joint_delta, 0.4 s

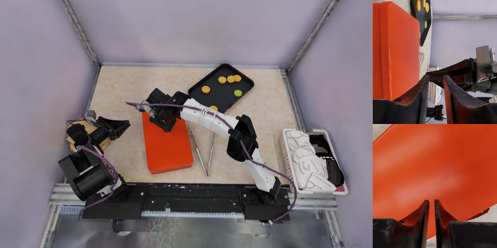R joints 59 132 125 -60 -2 -8, 266 132 121, 15 36 -92, 92 -40 -1, 8. L joints 39 76 16 37 75 -65, 271 303 155, 79 -60 -11, 6 -11 99, 20. Camera -149 42 932, 48 0 -88, 2 -100 1

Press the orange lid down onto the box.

R498496442555498499499 L500501500501500500500
